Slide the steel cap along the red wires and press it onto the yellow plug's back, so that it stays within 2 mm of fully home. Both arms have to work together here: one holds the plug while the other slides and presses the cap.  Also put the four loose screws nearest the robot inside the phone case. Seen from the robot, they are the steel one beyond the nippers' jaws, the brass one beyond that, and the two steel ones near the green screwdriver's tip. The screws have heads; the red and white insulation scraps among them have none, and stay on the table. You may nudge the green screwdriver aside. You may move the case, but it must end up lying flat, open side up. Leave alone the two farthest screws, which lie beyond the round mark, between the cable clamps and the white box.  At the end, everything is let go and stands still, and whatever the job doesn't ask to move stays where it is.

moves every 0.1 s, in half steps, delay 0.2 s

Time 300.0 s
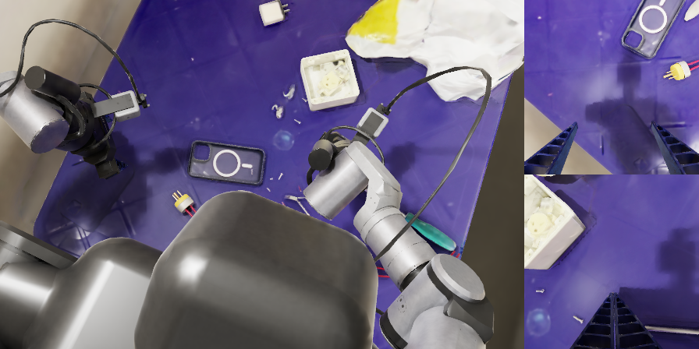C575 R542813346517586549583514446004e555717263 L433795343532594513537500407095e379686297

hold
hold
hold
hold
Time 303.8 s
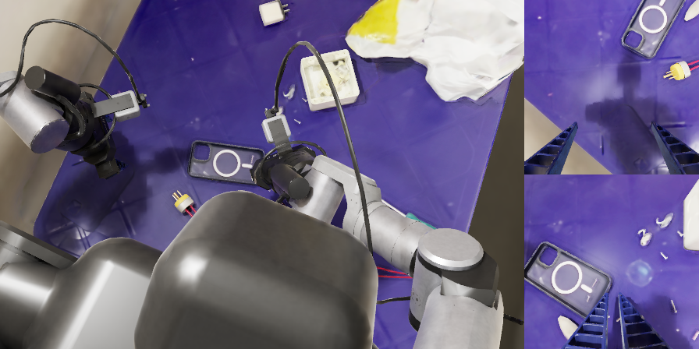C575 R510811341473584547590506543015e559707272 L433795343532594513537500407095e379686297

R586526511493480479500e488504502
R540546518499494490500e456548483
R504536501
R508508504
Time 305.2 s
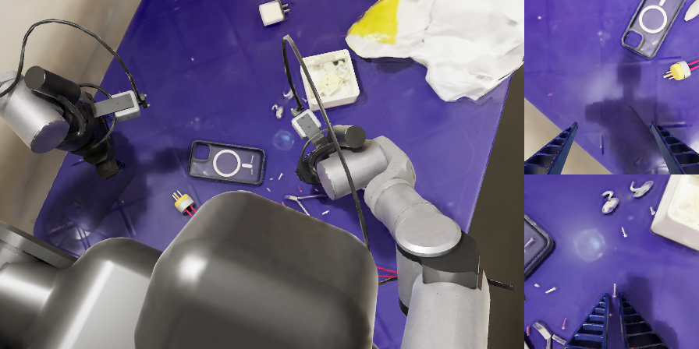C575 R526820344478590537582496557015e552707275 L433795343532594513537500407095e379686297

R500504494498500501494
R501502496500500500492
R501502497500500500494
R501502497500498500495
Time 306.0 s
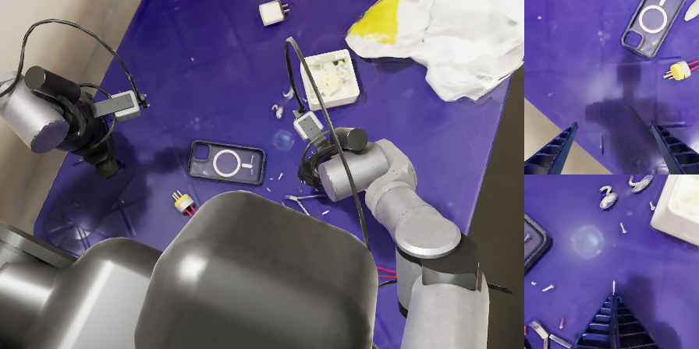C575 R526820343478590537582496557003e553707274 L433795343532594513537500407095e379686297

R501500502
R503472495
R507442489
R501456496
R489486498
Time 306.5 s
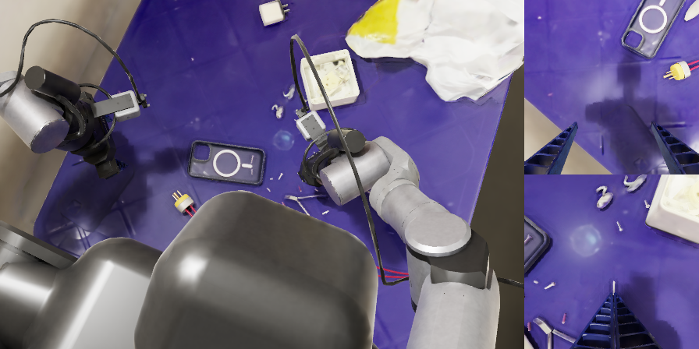C575 R529815342480591537583496555003e557704275 L433795343532594513537500407095e379686297

R494498500
hold
hold
R496498501
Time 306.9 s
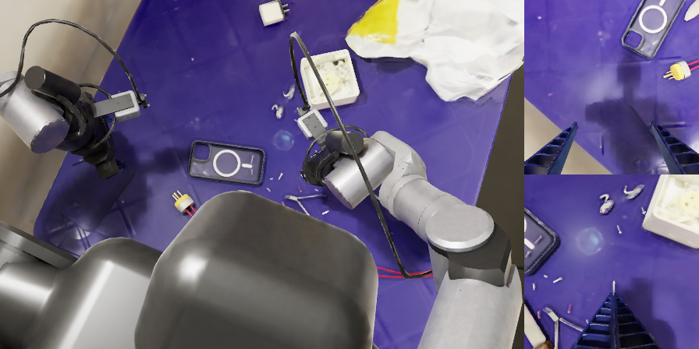C575 R528813342479590537582496557003e562701276 L433795343532594513537500407095e379686297

hold
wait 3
R454492490502506506508
R408484478506512511500
R380488469512520521500
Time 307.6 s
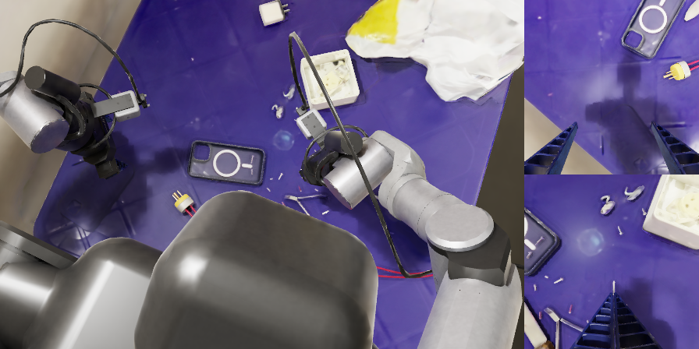C575 R526813342479590538583497555003e561701276 L433795343532594513537500407095e379686297

R380496469514530529500e495576436
R383504466515534531500e478596417
R385506467515536533500
R421526474507520521500
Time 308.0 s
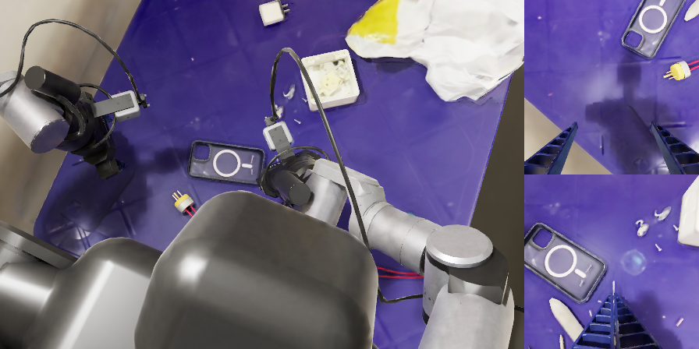C575 R501811337473580553593506537004e558711268 L433795343532594513537500407095e379686297

R456548481499508509500
R493534498
R503512495
R506502500
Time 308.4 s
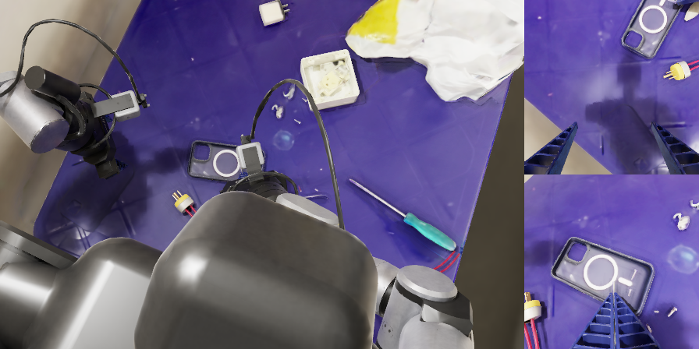C575 R488817333471576558595514529004e550721259 L433795343532594513537500407095e379686297

R504502501
hold
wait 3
R499502498500500500514
R499500498500500500512
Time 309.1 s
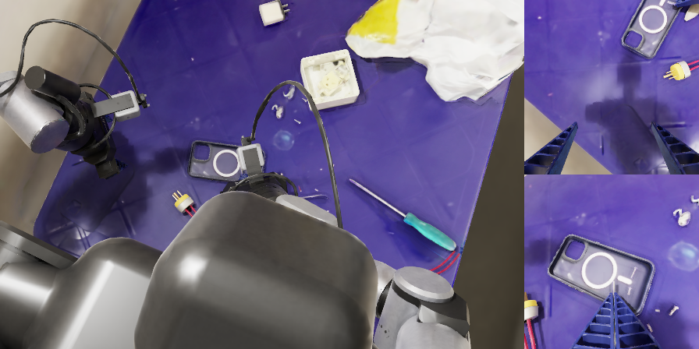C575 R489817333471576558595514529004e549721259 L433795343532594513537500407095e379686297

R500500500500500500507
hold
hold
hold
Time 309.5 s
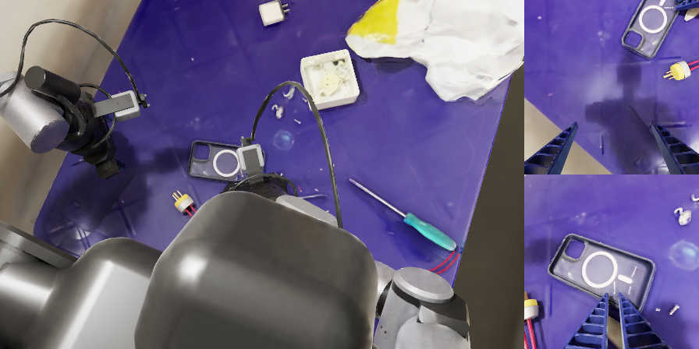C575 R489817333471576558595514529015e549721259 L433795343532594513537500407095e379686297

R509472501497506499500
R517446501495512497500
R542458500487530498500
R566488496478546499500
R580506498477552495500
R579512496477552495500
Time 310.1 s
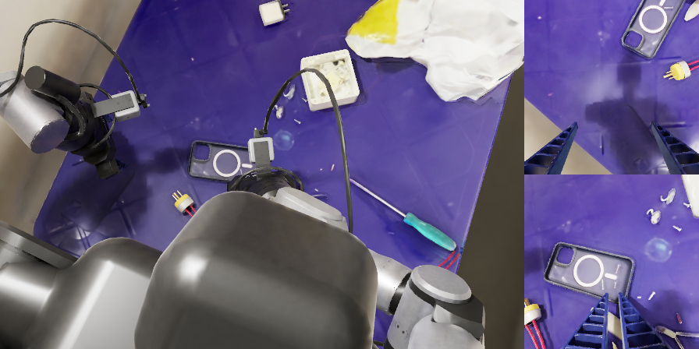C575 R499811333485582555599514506015e553720260 L433795343532594513537500407095e379686297

R546530504484530497500
R517544513495510497500
R504528507
R506510500
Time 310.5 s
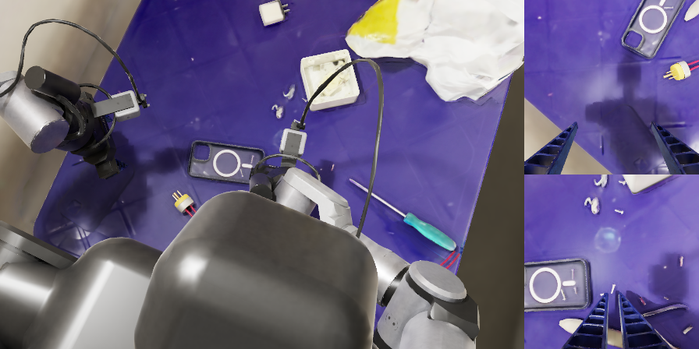C575 R509815333499588547598511481015e551719261 L433795343532594513537500407095e379686297

hold
hold
hold
R497508505
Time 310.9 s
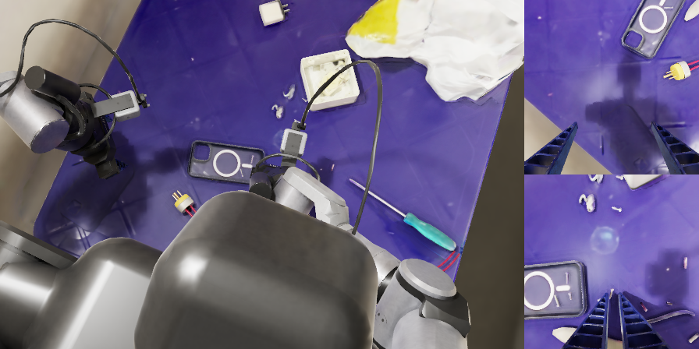C575 R509817334500588547597510480015e547720262 L433795343532594513537500407095e379686297

R496518512
R500514506500500500496
R507510496
R504506494500500500494
R501504497
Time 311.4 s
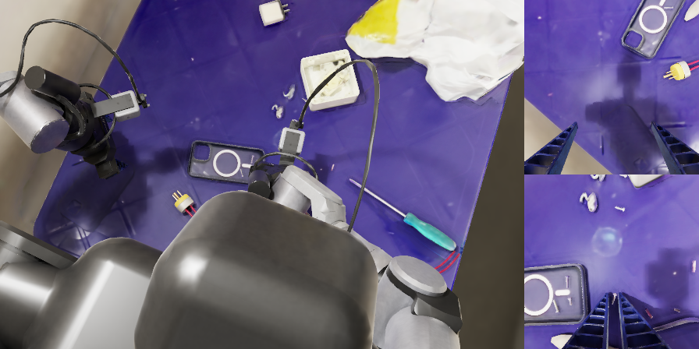C575 R509820335500588547597511480012e545719263 L433795343532594513537500407095e379686297

R501504497500500500494e504494507
R503502497500500500495e504494507
R503502497
R503502497
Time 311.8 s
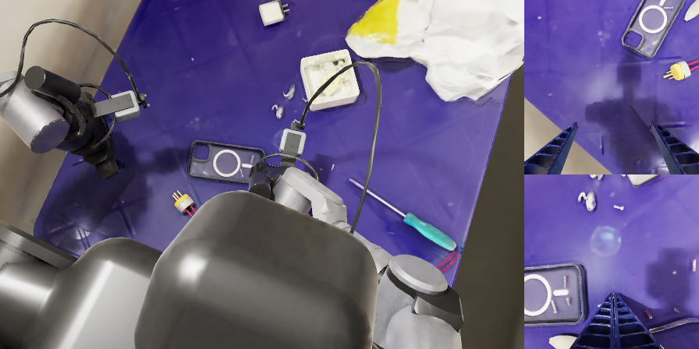C575 R509820335500588548598511481004e545719263 L433795343532594513537500407095e379686297

R503502497
R501502497497500499504
R500500500
R499472492
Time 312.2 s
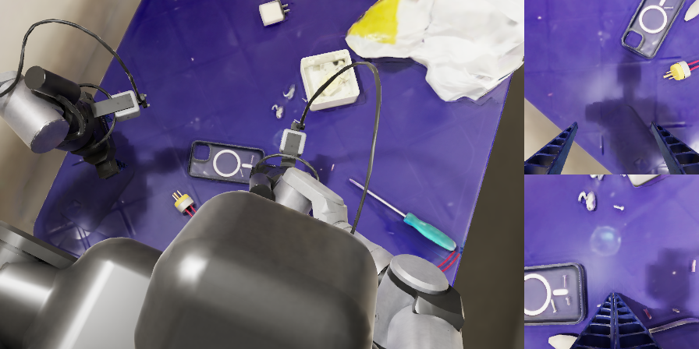C575 R509820335500588547598511481004e547719263 L433795343532594513537500407095e379686297

R499442484
R492456494
R489482504
R495496504
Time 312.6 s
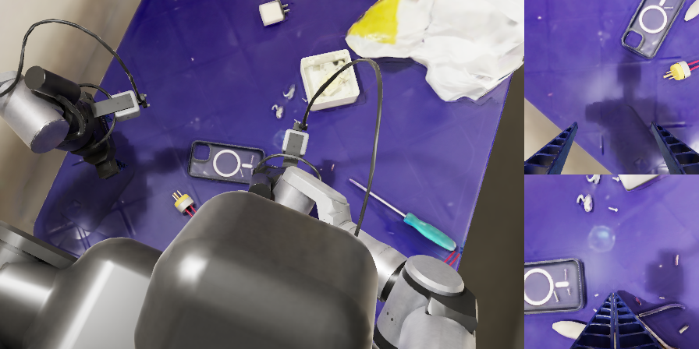C575 R510814332501589546598510480004e551718263 L433795343532594513537500407095e379686297

R497496503
R497496503
R497496503
R497498503
R499498503
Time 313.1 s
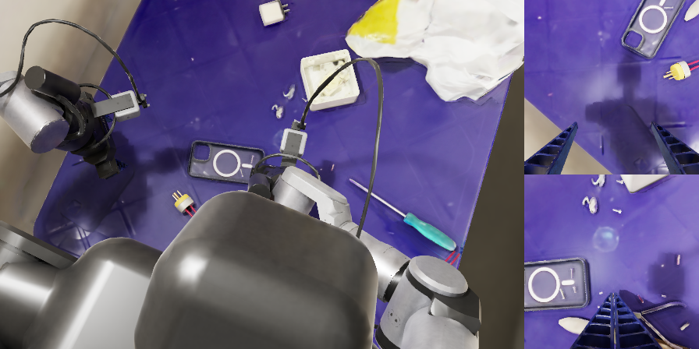C575 R509813332500589546598510480004e551718263 L433795343532594513537500407095e379686297

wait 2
R468492517510484499508
R436484535519468500500
R436488530525454500500
R463498521530446496500
R472506512530446496500
